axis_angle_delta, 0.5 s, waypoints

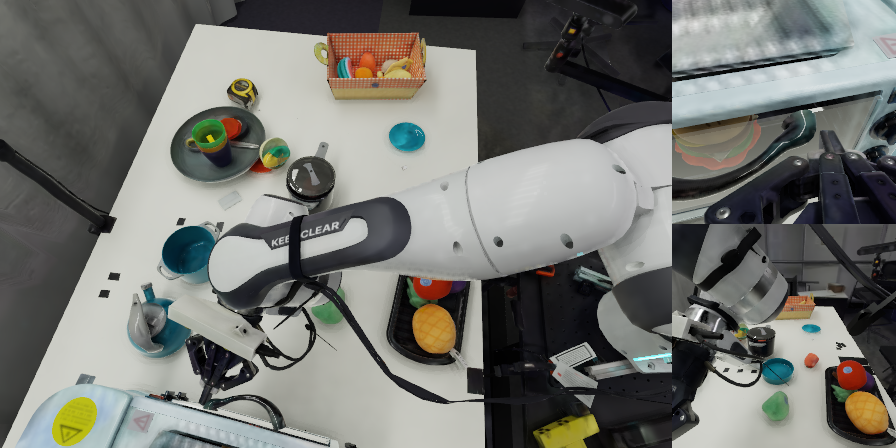R 771 263 162, 25 82 -52, 96 -29 0, 0. Camera 563 245 832, 7 -43 -90, -99 -16 0

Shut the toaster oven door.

position: 0.6 0.4 0.7; rotation: 0.46 -0.16 -0.87 1.6; gripper: 4.0
